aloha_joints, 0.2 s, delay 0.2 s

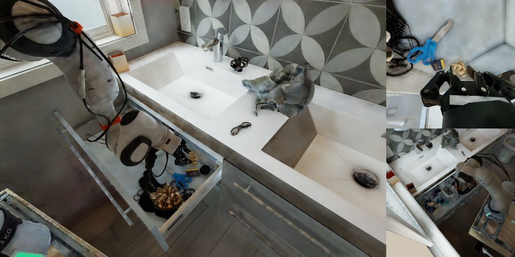R joints 5 56 -17 -129 16 208 43, 531 -214 -224, 36 -38 -85, 85 52 12, 46. Camera 101 -487 447, 62 35 -70, 44 -89 -5
[0.083, 0.982, -0.296, -2.243, 0.277, 3.633, 0.749, 0.56]

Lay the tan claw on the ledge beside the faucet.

[0.087, 0.975, -0.298, -2.251, 0.279, 3.633, 0.749, 0.00]
